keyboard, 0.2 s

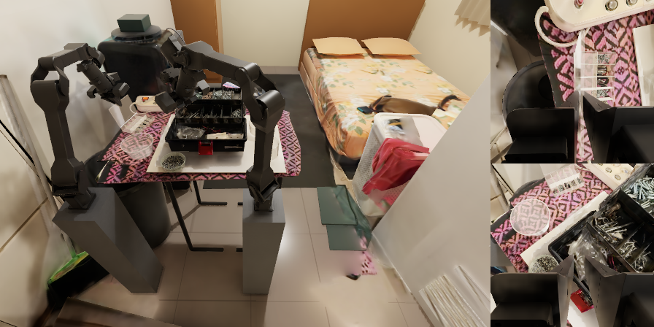R -228 429 718, -40 85 34, 65 0 76, 12. L -562 533 914, 23 96 15, 95 -19 -25, 1. Camera 628, 0 70 71, 100 0 0

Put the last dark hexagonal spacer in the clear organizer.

R> z2 L> d4 s2 j2 x1
